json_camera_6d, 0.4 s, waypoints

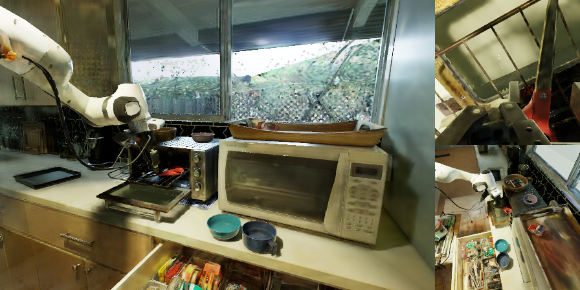R -266 100 883, 15 93 34, -63 -17 75, 46. Camera 433, 0 -98 -18
{"arm": {"position": [-0.266, 0.100, 0.883], "rotation": [-0.758, 0.331, -0.562, -0.633, -0.171, 0.755], "gripper": 0.046}}

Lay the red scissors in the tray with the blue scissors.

{"arm": {"position": [-0.256, 0.116, 0.899], "rotation": [-0.758, 0.349, -0.551, -0.632, -0.182, 0.753], "gripper": 0.045}}
